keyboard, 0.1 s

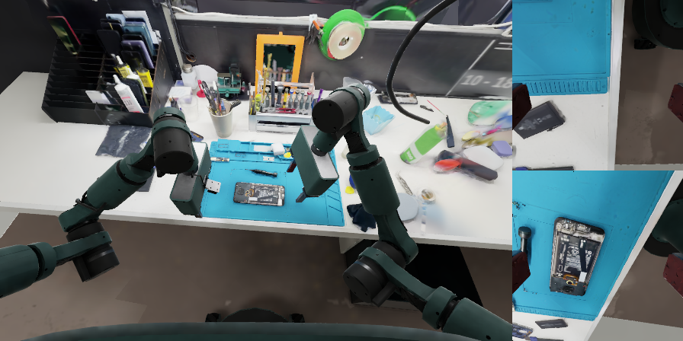R 110 523 303, -22 98 -4, 17 0 -99, 86. L -142 541 267, 0 100 -1, -10 -1 -99, 86. Base. Head 0 57. Camera 638, 0 83 55, 100 0 0

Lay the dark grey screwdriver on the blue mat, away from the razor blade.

B 5 0 0.0
